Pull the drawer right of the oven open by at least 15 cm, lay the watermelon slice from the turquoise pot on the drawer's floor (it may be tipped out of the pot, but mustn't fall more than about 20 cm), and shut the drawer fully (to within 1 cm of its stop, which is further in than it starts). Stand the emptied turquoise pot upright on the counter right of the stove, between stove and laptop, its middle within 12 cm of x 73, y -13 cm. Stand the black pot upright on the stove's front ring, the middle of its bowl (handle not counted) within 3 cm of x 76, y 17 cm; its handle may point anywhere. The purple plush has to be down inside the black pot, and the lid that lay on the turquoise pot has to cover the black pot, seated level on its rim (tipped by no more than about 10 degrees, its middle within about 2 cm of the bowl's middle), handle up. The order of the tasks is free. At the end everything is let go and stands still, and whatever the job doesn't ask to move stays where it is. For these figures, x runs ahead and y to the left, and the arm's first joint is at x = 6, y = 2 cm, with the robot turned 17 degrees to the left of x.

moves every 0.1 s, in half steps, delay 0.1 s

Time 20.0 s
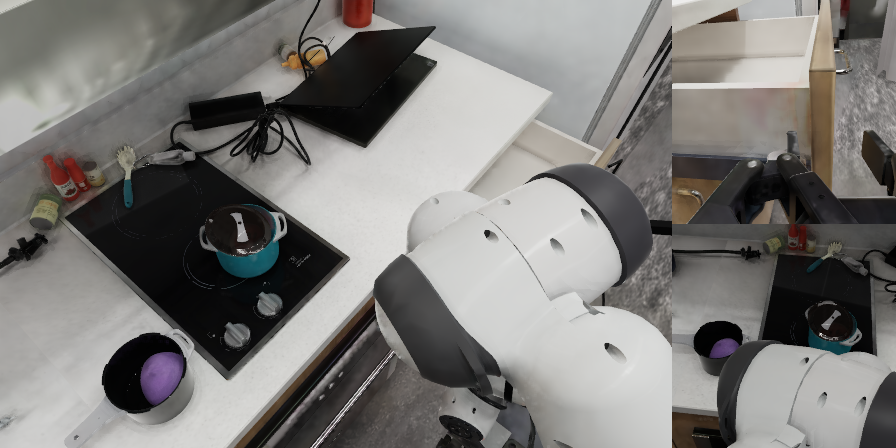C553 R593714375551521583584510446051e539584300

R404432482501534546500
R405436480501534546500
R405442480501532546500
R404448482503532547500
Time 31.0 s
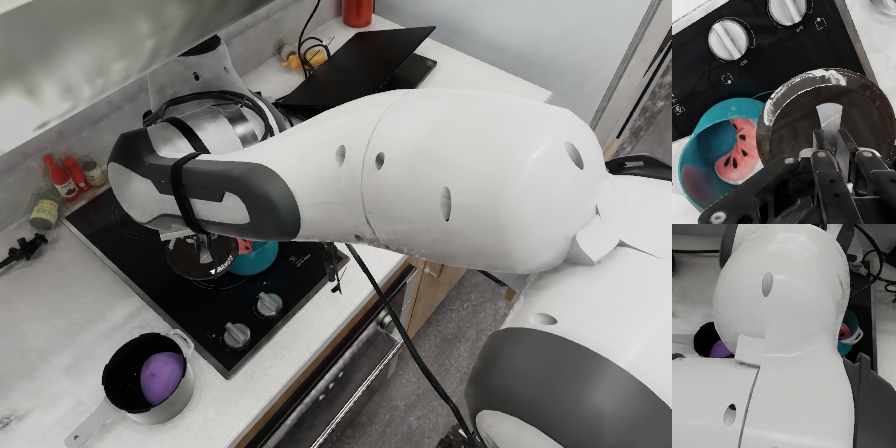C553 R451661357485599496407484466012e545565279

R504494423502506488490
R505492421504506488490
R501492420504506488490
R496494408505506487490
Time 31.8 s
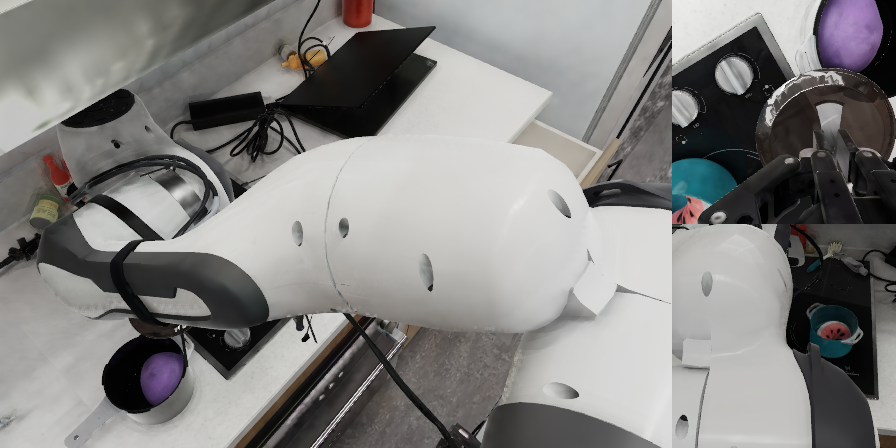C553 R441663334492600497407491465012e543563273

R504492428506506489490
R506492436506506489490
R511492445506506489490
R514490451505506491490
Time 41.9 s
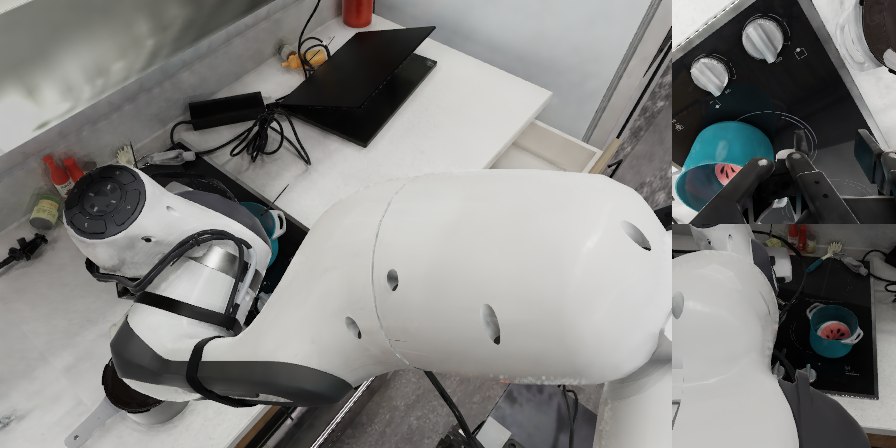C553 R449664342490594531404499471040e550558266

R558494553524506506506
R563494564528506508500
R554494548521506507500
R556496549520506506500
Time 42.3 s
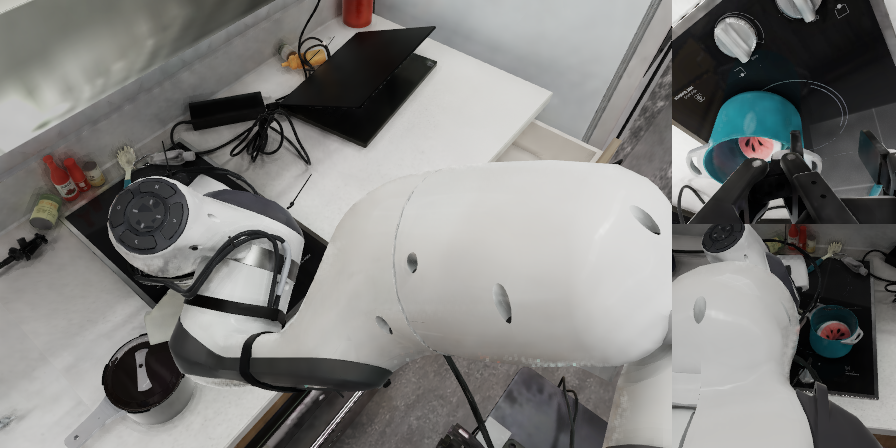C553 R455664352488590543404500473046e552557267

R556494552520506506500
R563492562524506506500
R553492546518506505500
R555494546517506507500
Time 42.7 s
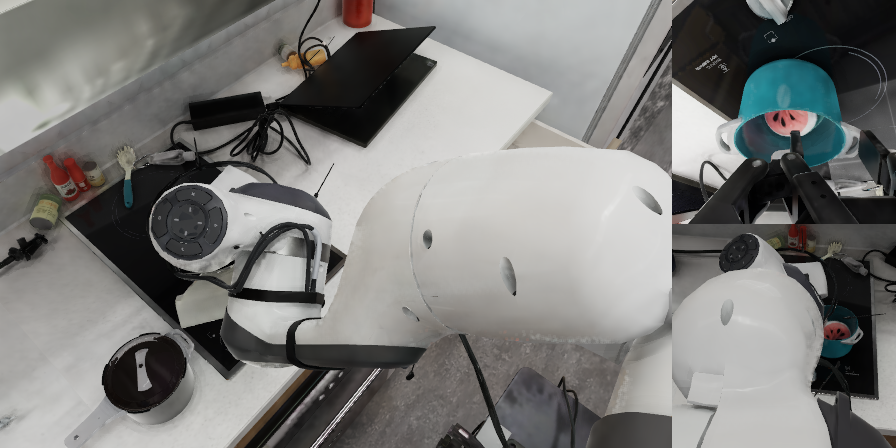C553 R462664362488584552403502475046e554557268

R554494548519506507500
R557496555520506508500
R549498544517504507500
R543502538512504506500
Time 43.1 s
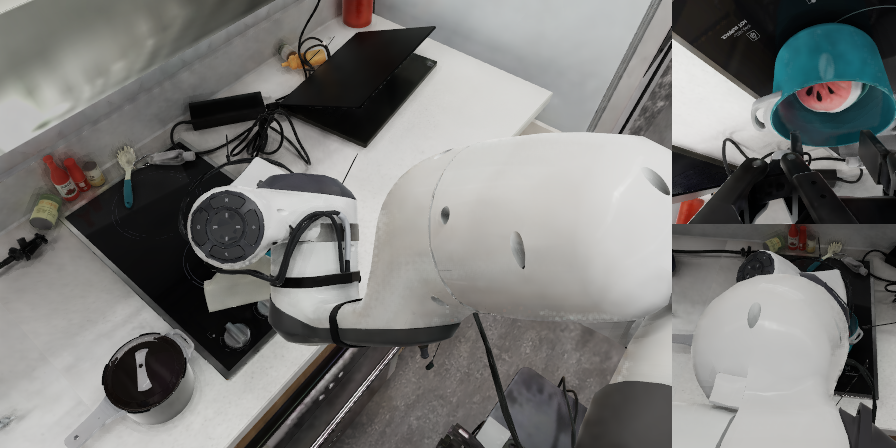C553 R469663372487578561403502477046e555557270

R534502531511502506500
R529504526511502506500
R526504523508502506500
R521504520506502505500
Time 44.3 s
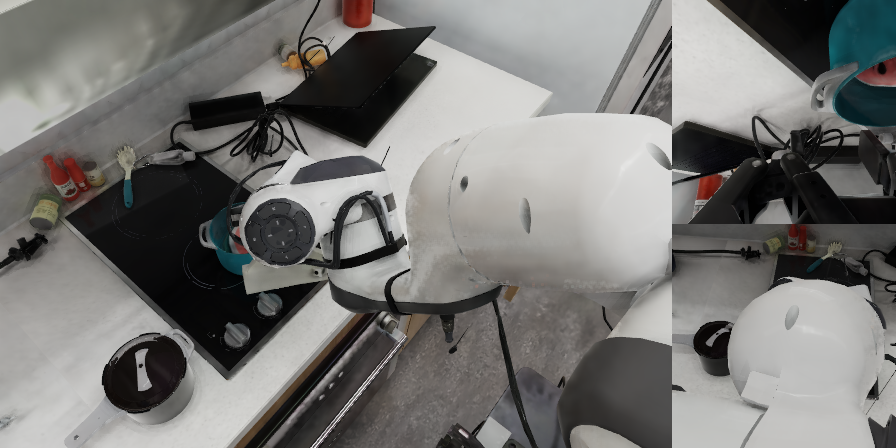C553 R478664382486571569402502479046e556558272

hold
hold
hold
hold
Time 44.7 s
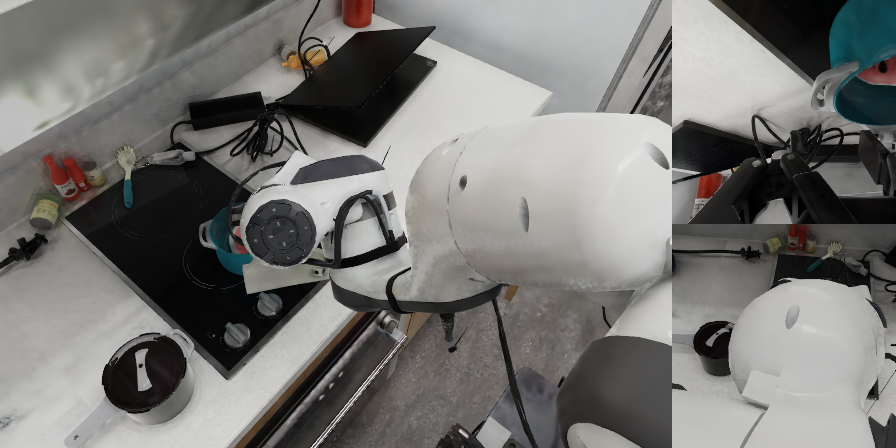C553 R478664383486571569402501479046e556558273

hold
hold
hold
hold
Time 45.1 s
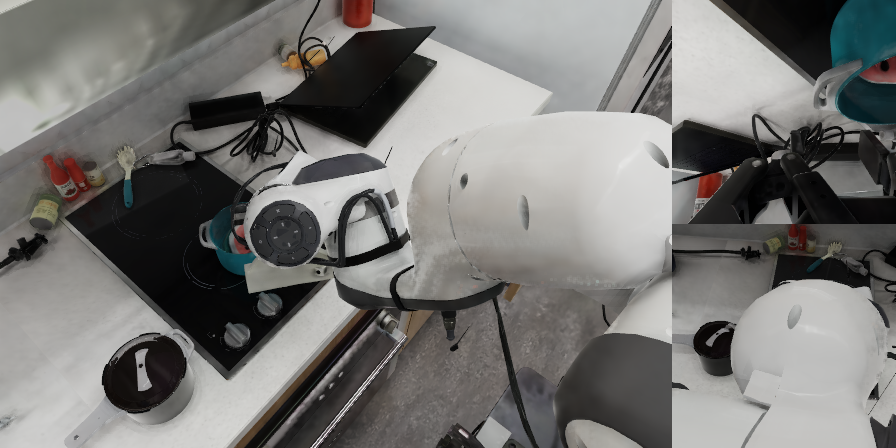C553 R479664383485571569402500479046e556558273

hold
hold
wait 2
R503520499500504500500
R502538496
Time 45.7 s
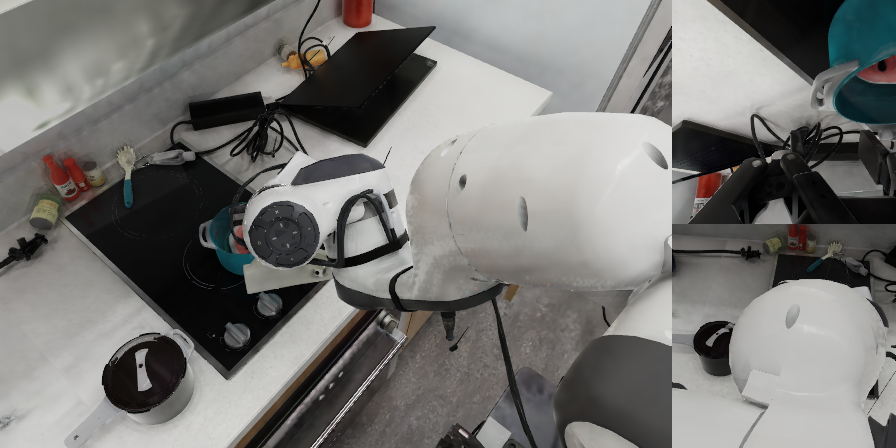C553 R478664383485571569402500479046e555558273

R504554497500508500500
R503564499500508500500
R499554502500508500500
R498542504
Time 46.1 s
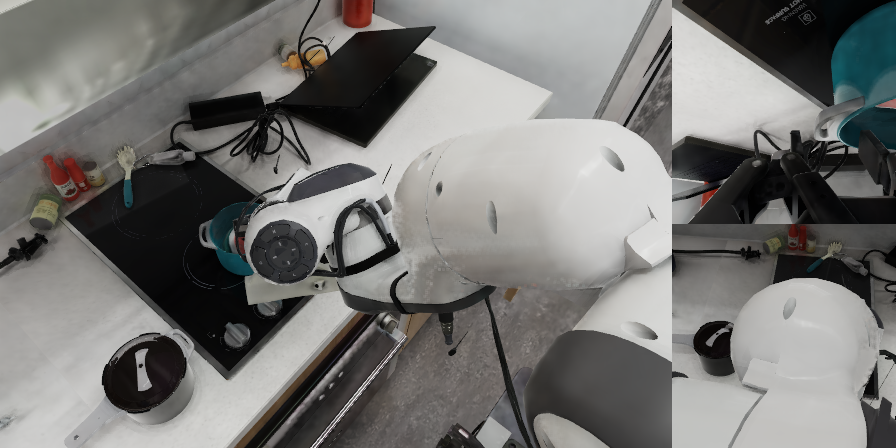C553 R479671382487571569402500482046e552560274

R498522504
R500508504
R500498504
R503496504
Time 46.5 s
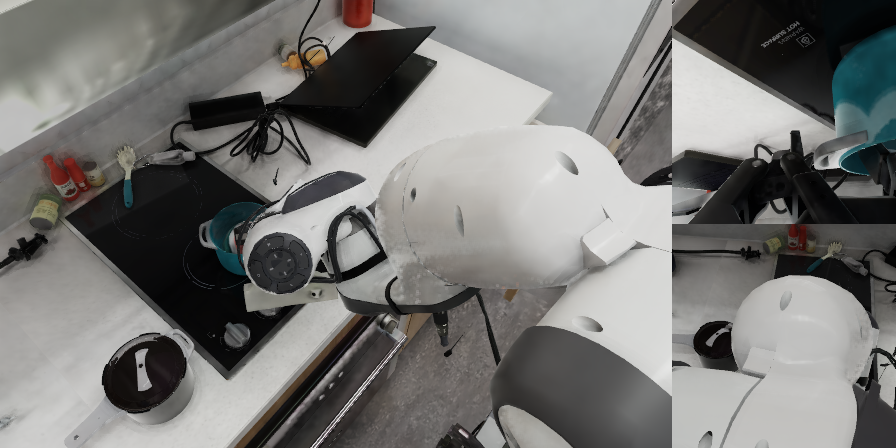C553 R479676382488571569401500483046e549562276

R504496502501500498460
R502498501501500498460
R503498499501500498460
R503498499501500498467
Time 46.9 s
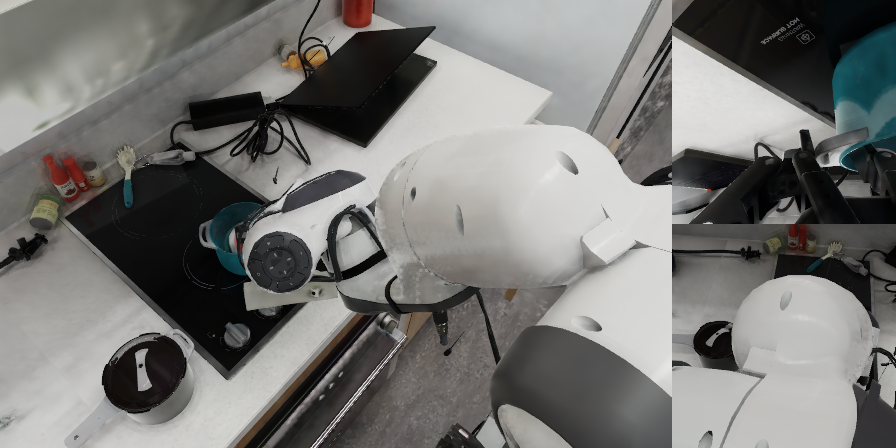C553 R478675382488571570401499483028e549562276

R503498499501500498477
R503498499500500500478
R503498499500500500478
R503498499500500500478
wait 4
R503488499
R503478499
R501460498
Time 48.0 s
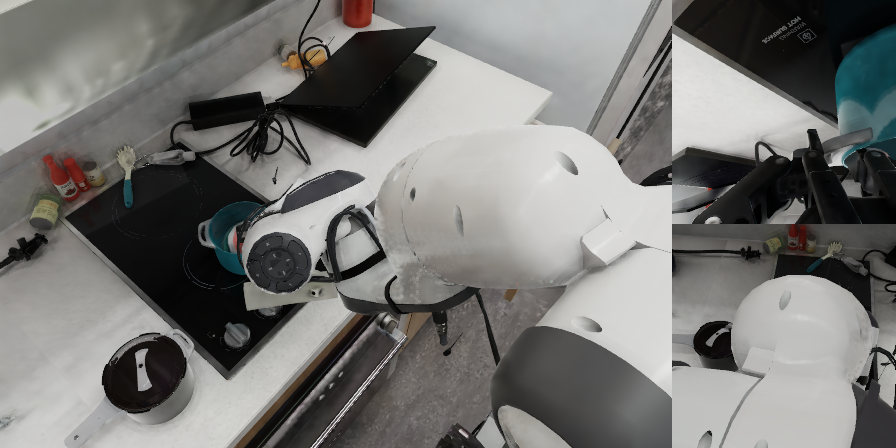C553 R479675382488570570401500484022e550561276

R501442498
R503442495
R503448490
R505468487
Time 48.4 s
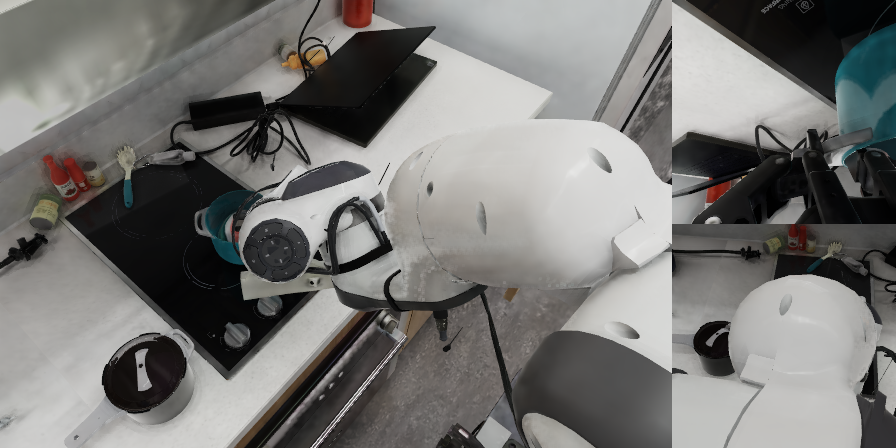C553 R478668384488569571401500484022e552560274

R506484485
R503494486
R502500488
R502500488
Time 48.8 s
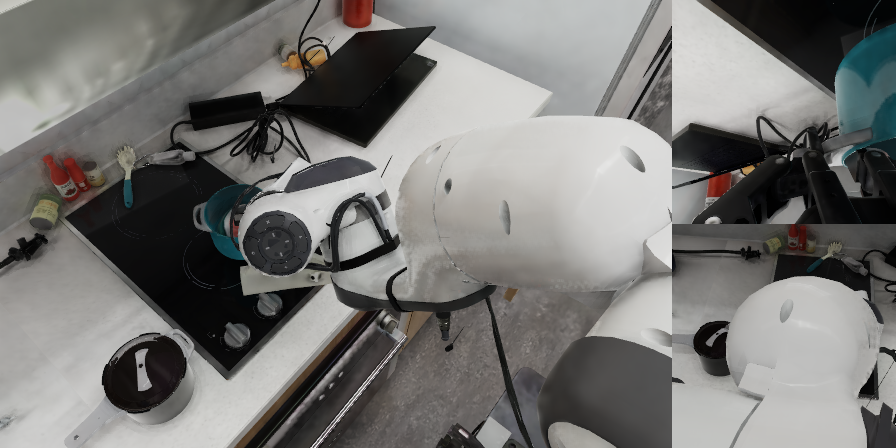C553 R479665383488569571401500484022e554559273

R501498489
R502496492
R503496495
R504498497
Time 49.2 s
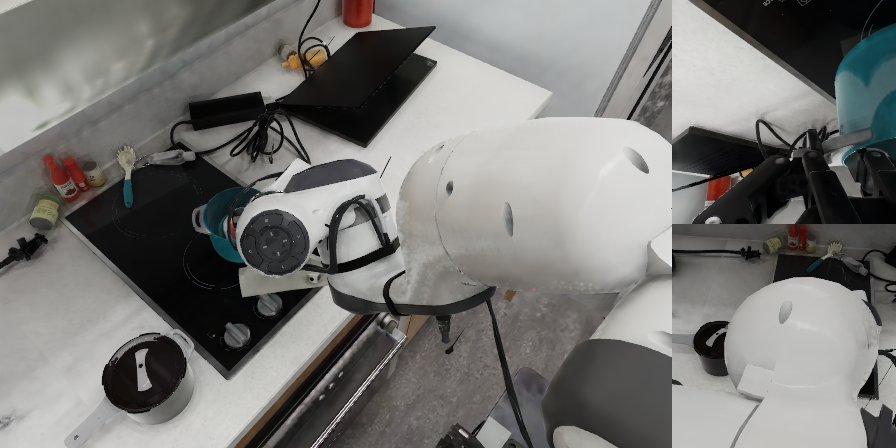C553 R478665382488570570401500483022e554559273

hold
hold
hold
hold
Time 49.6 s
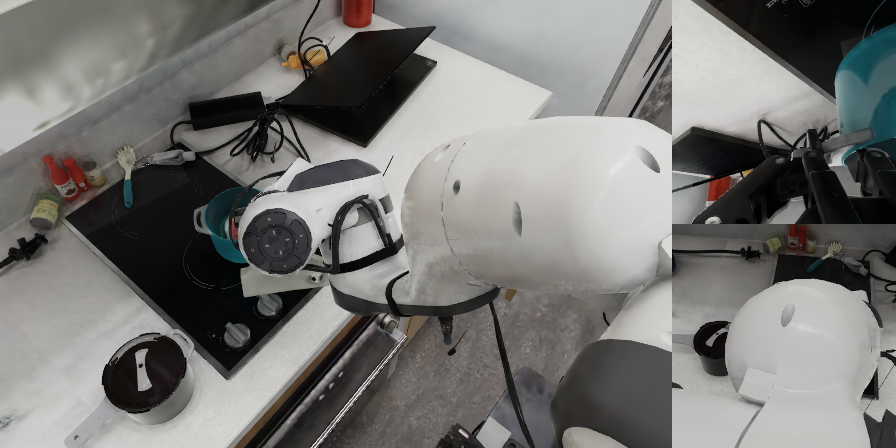C553 R479665382488571570401500483022e555558273

hold
R521500511499500497490
R543498522498502495490
R568496533499502493490
R584494537497502492490
R592494536497500492490
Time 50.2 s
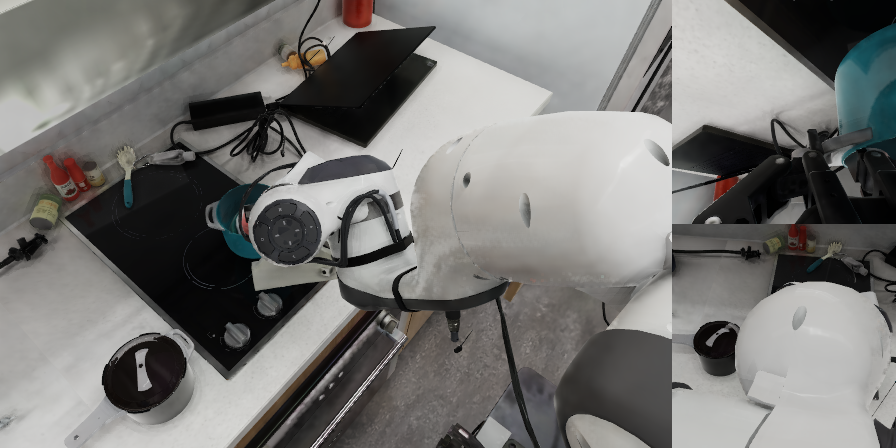C553 R485665385491571570401503485022e557558273

R570494525
R567494523497498496490
R569494523
R577494526496498498490
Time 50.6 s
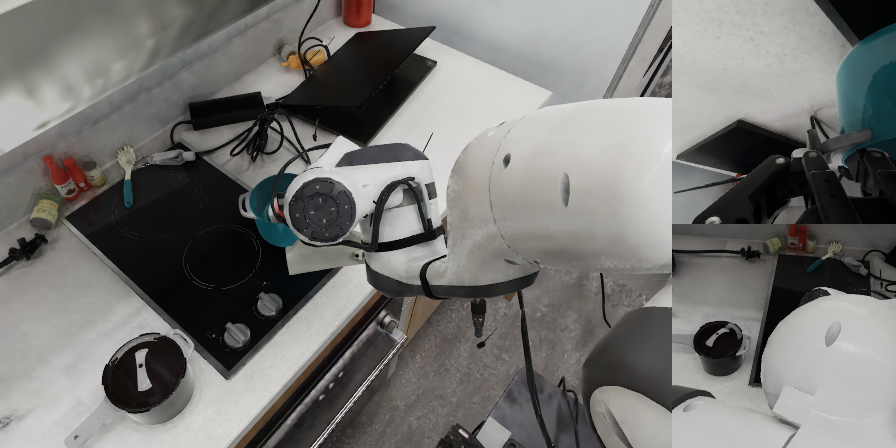C553 R498664391496572569401508486022e560557273

R565494522
R568492522496498498490
R569492523
R577490524499498497490
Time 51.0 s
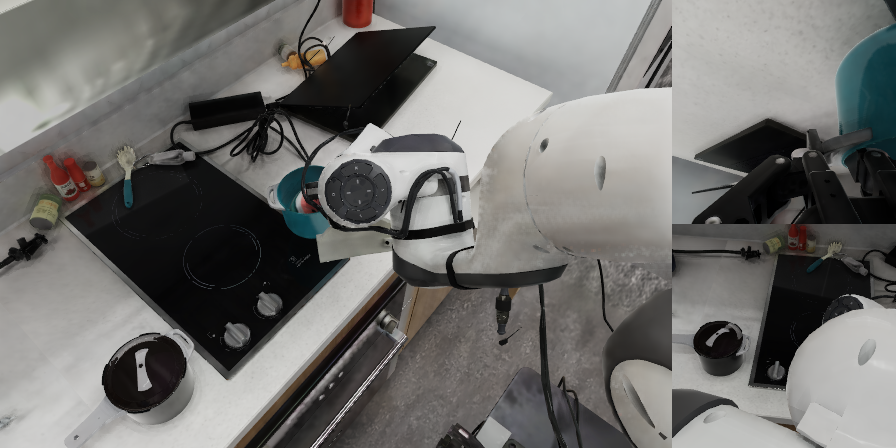C553 R509664395498573568401510487022e564556274

R564492520
R567490519500498500490
R570490521500498500490
R580488524501498498490
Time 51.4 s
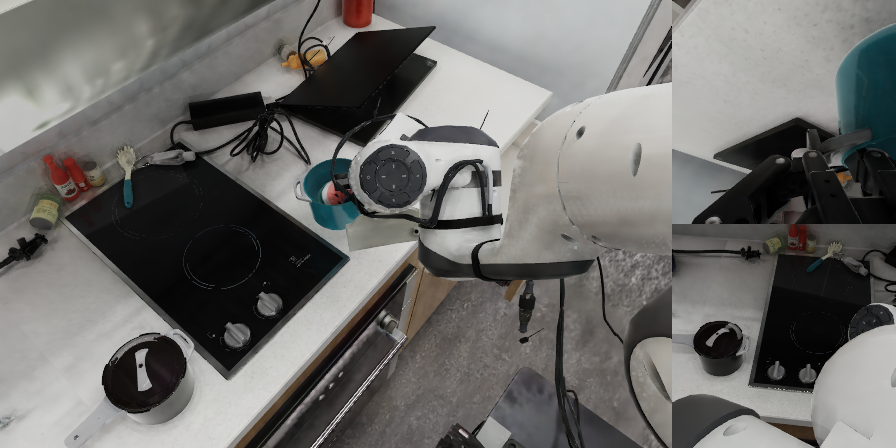C553 R521663399501573568401512488022e567556274

R567490519
R567488519501498498490
R570488518
R579486521501498498490
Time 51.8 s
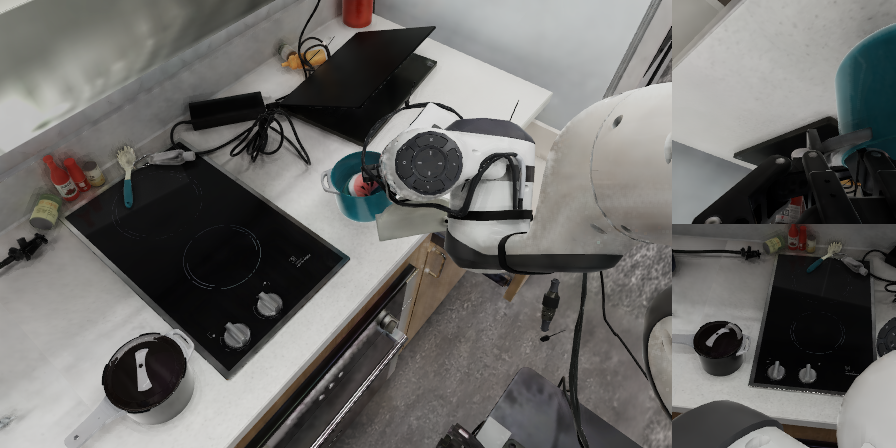C553 R533661402503573568402514489022e570555274

R568488517
R570488518501498498490
R571488519501498498490
R579486521502498496490
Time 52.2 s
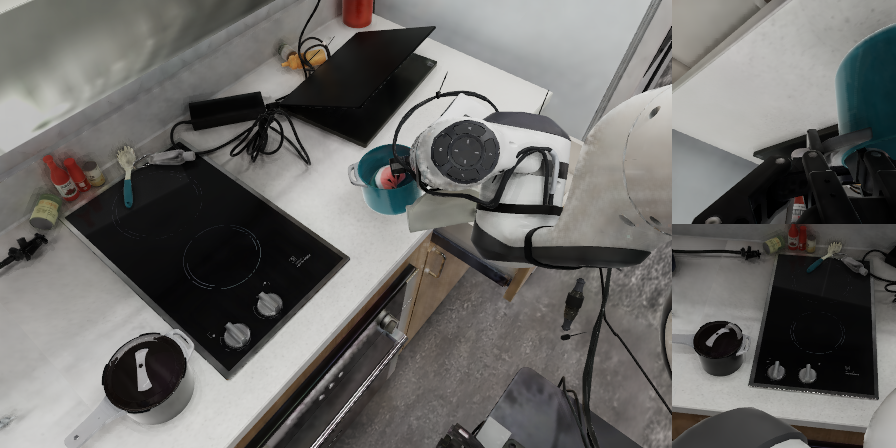C553 R545660405505573568402517490022e572555273

R563488517
R567488519502498496490
R569488523501498494490
R579486525500498491490
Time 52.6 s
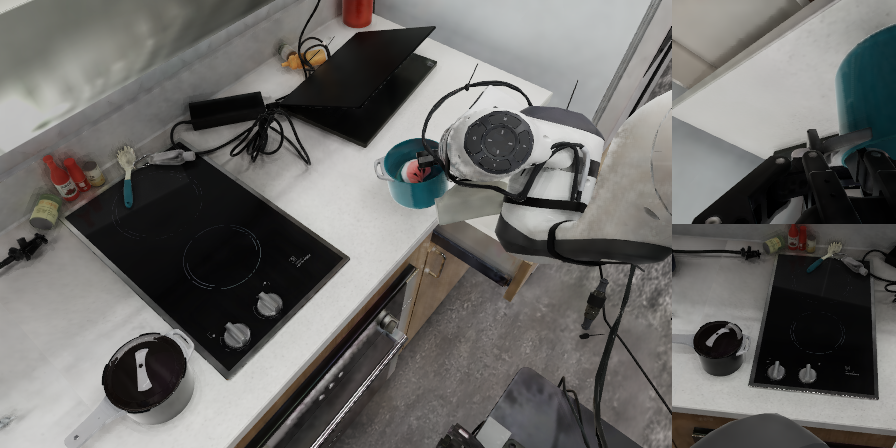C553 R556659408508573568402520491022e575555274

R564486524501496494490
R567486528499496488490
R570486534499496484490
R581486540499496477490
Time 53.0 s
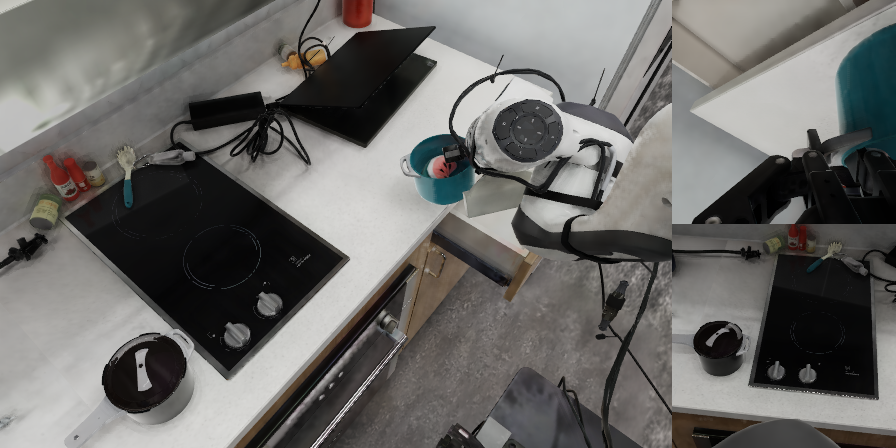C553 R568657410512573567404525491022e576555274

R566490539499496479490
R568494547496496473490
R572500553493494465490
R563502553495496466490
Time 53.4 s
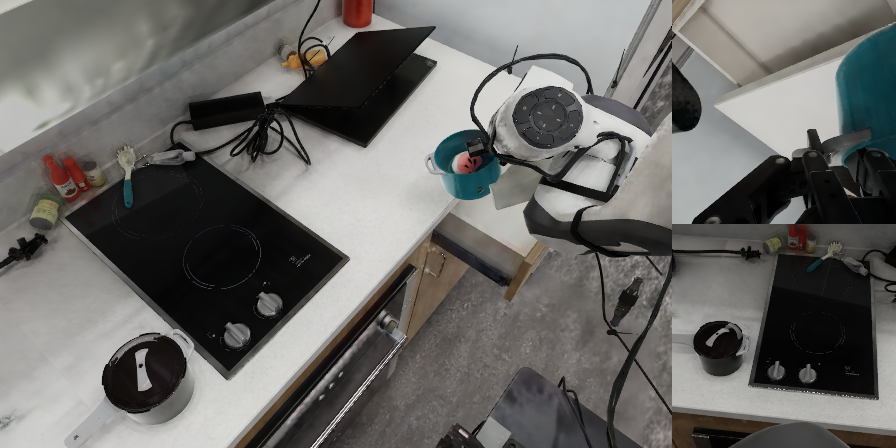C553 R579655413519573566407535488022e577555275

R562506559493494461490
R563508564490492454490
R564508572487490446490
R561508574487490443490
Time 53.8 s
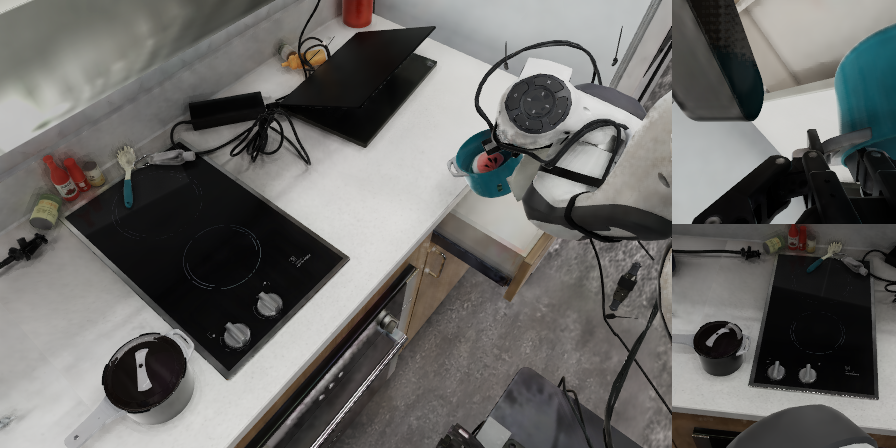C553 R589656417531572562416551483022e575557279

R553510575487488443490
R546512576487486443490
R538512574486486441490
R530510572486486441490
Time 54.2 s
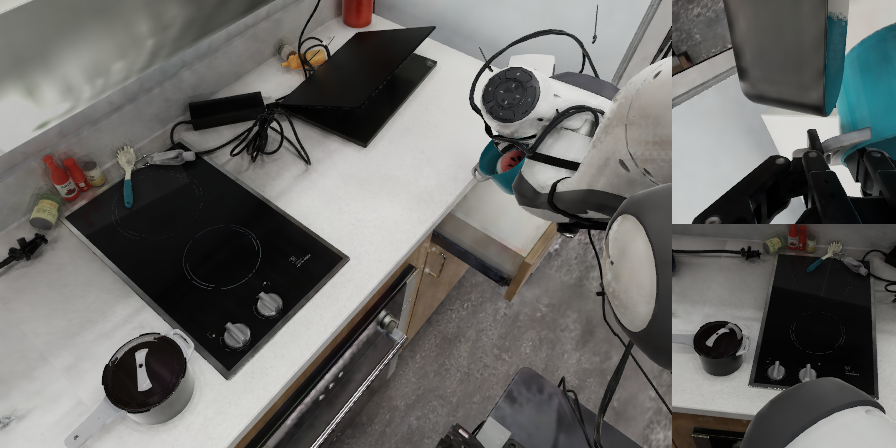C553 R597658423546568557432569474022e571560286

R520510569486486441490
R512510567486484441490
R504510561486484441490
R497510557486482441490
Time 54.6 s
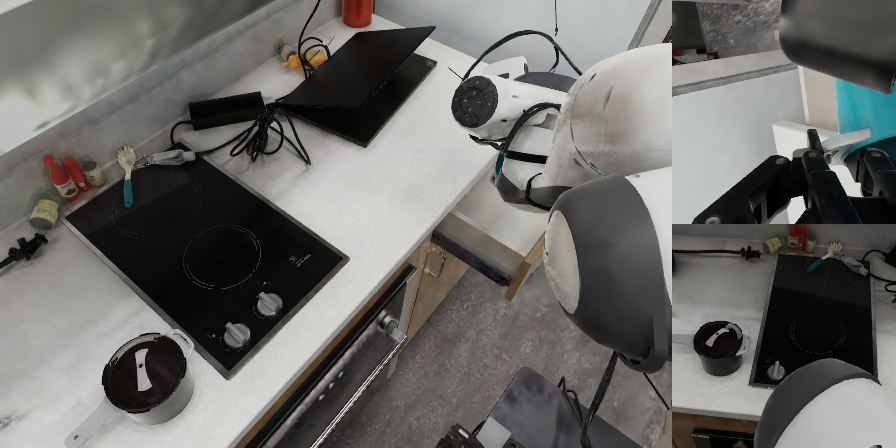C553 R602661428560559554454581463022e565566293

R493510553486482441490
R489508551487482439490
R488508550486482441490
R486510549486480441490
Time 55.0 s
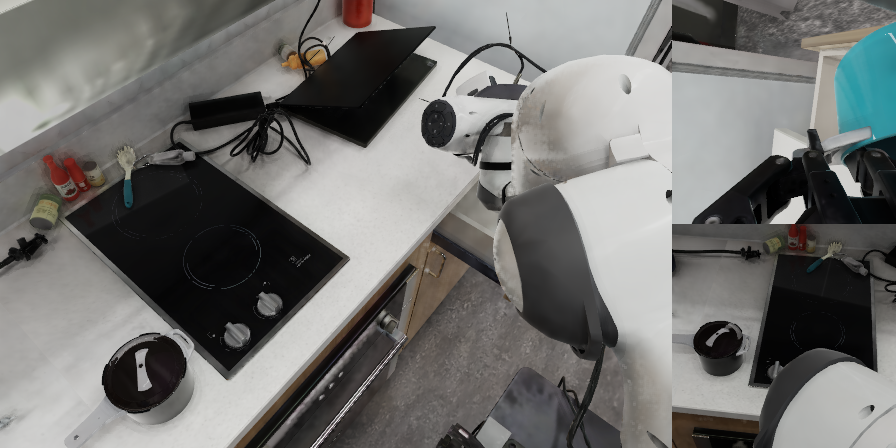C553 R602664431571548552479585452022e559571298

R486510549486480441490
R487510547486480441490
R488512545486478441490
R488514545486478441490
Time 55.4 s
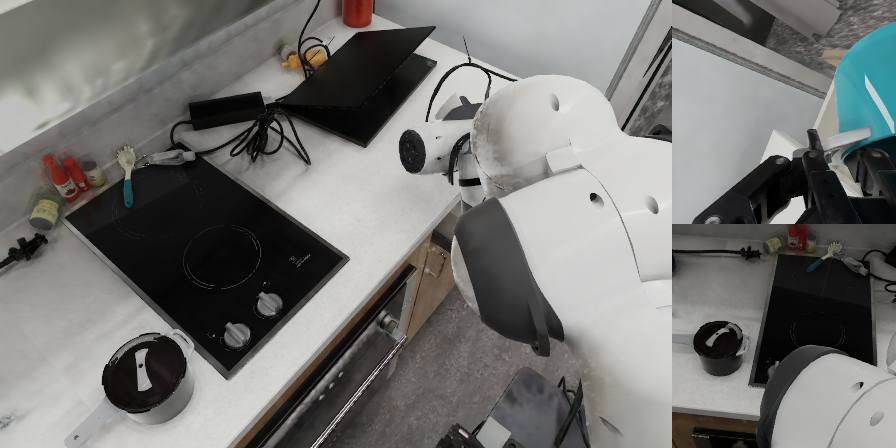C553 R601668433577534553504581442022e553578303

R490514545487476443490
R491512543488478449490
R490506540491480457490
R491502538493482462490
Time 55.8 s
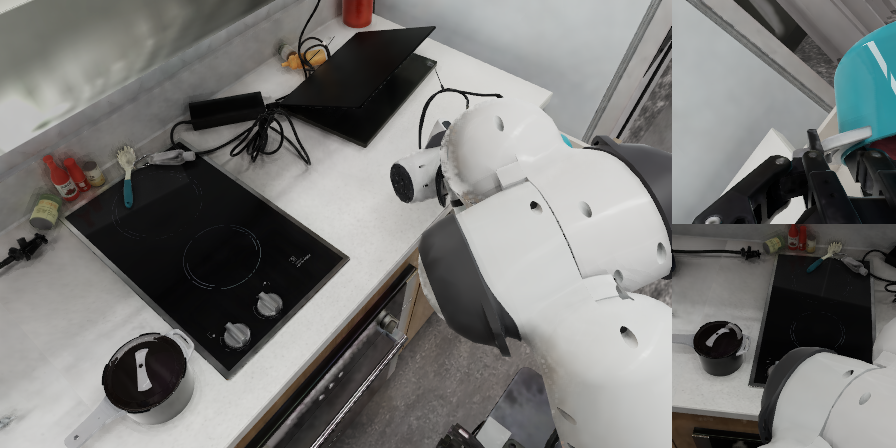C553 R601673435580521557527571435022e548584306

R490500537493482465490
R489500535494482468490
R489504535494480468490
R487500534498484474490
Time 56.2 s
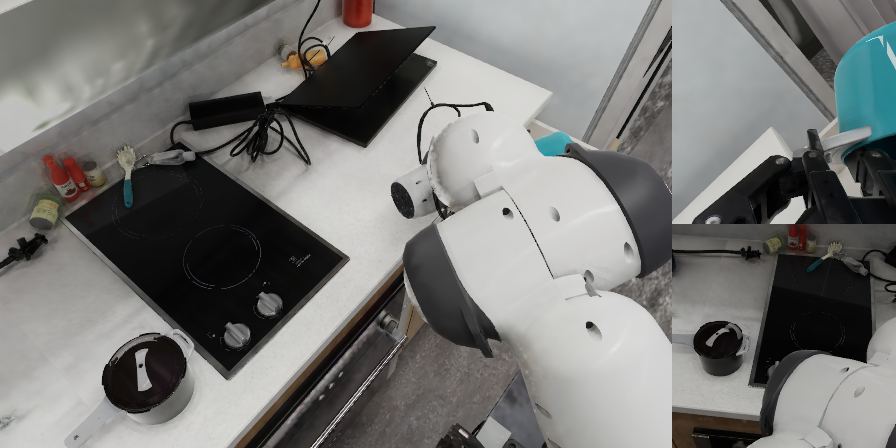C553 R602675436579514560540562433022e545588308

R486496531500486482490
R483490529502488488490
R483486529503488490490
R483486529505490491490
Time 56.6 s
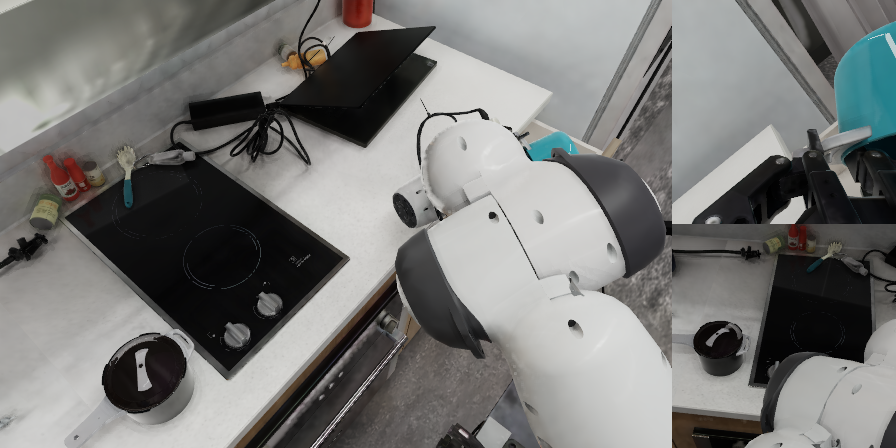C553 R602677436578511561545558432022e544591309

R483486527505490491490
R485492524505492494490
R490498515504494497490
R495502509
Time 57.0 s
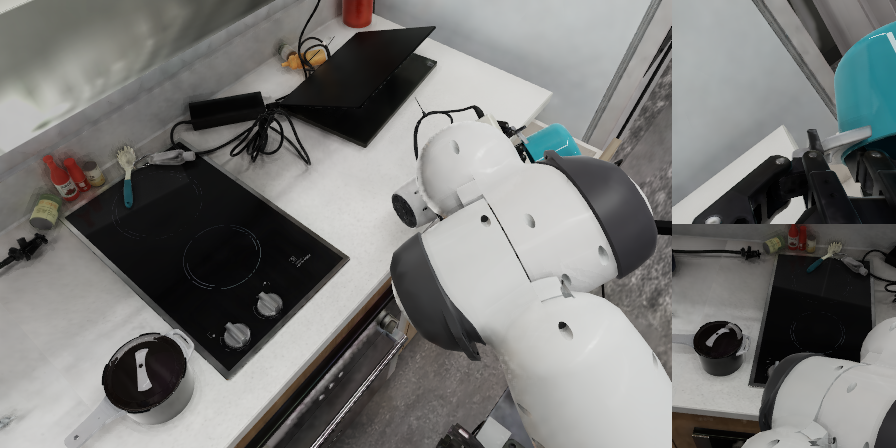C553 R601674439576507564550557434022e543592309

R498504504
R502502501
hold
hold
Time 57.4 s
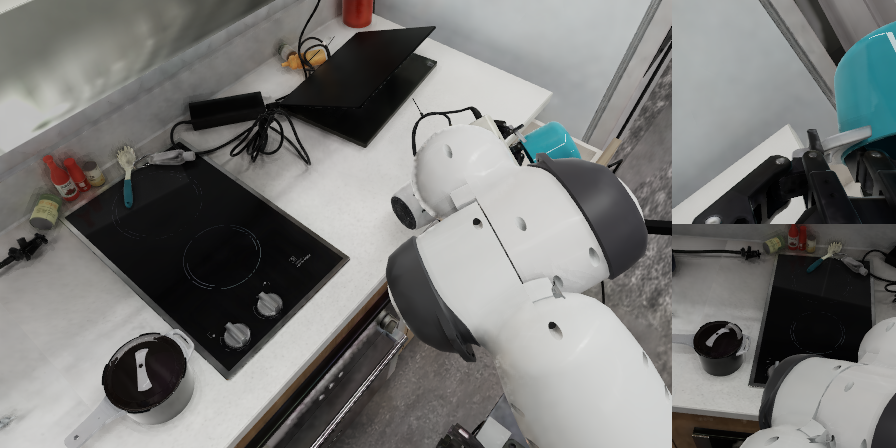C553 R600675440576506565551557436022e542593309

hold
hold
hold
hold
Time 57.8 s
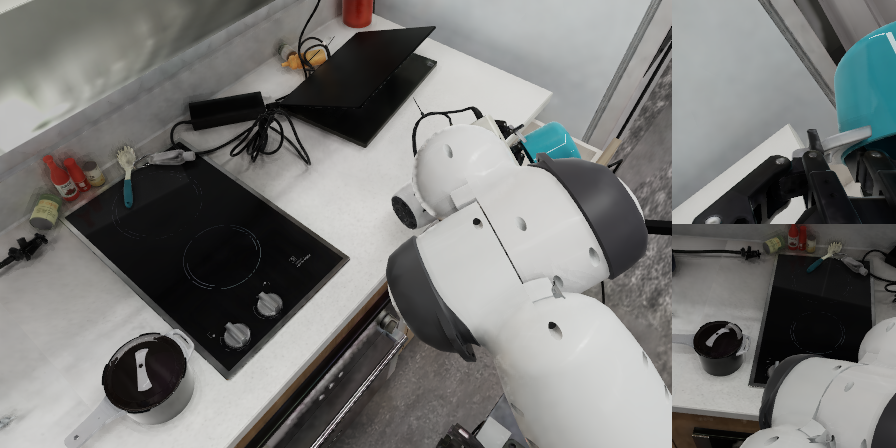C553 R600675440576506565550558436022e542593309

hold
hold
R494494490503502506490
R488486485507504513490
R476474472514510525490
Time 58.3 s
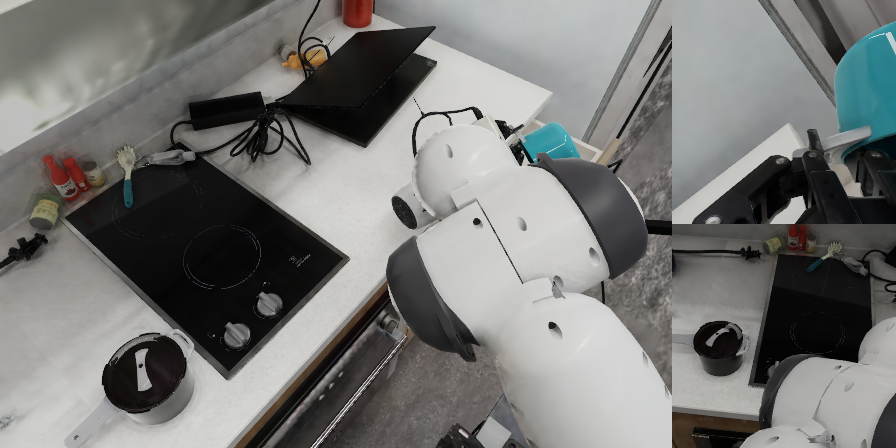C553 R600675440576507565550559436022e542592309

R465466459519514537490
R460462448522518545490
R459460440520518549490
R462462438519520550490
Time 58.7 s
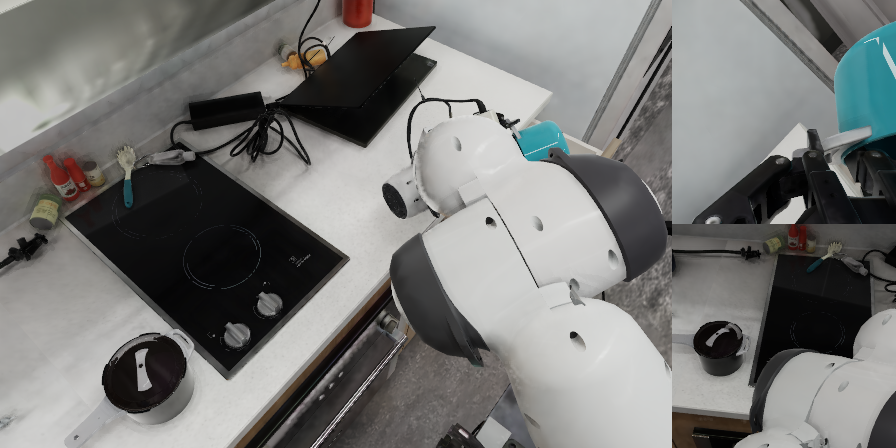C553 R595669439577511563537572442022e543587306

R466464435521522551490
R465466437521522551490
R463468436521522551490
R461470437519522550490
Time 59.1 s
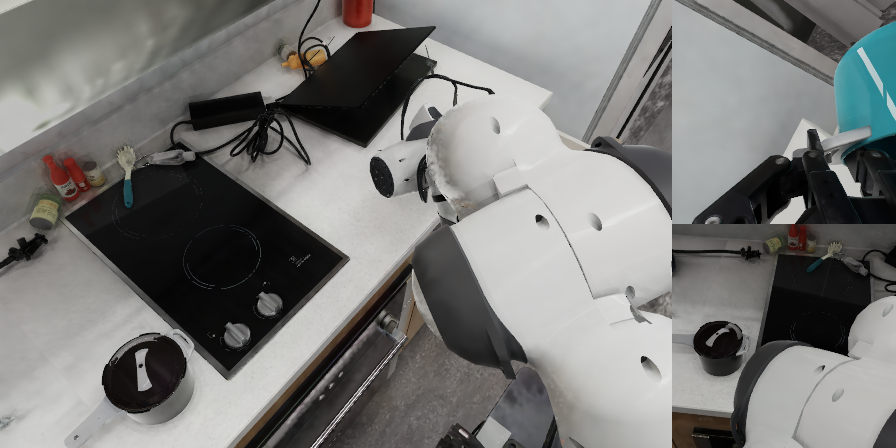C553 R590663433578522559514585450022e546578300

R459472436520522549490
R456472437520522549490
R455474434520522549490
R454476433520522549490
